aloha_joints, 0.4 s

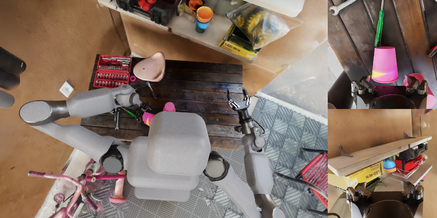R joints -130 44 81 127 -104 -19 23, 396 -354 293, 92 34 21, -37 92 14, 86. L joints 111 30 -80 -134 138 -33 -54, 263 117 100, -5 -27 -96, 93 -37 6, 87. Camera -26 0 1171, 30 2 -95, 7 -100 0
[1.940, 0.522, -1.390, -2.334, 2.403, -0.575, -0.950, 0.99, -2.276, 0.771, 1.422, 2.224, -1.809, -0.330, 0.405, 0.98]

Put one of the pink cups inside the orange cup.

[2.024, 0.619, -1.304, -2.340, 2.372, -0.557, -0.752, 1.00, -2.276, 0.771, 1.422, 2.224, -1.809, -0.330, 0.405, 1.00]
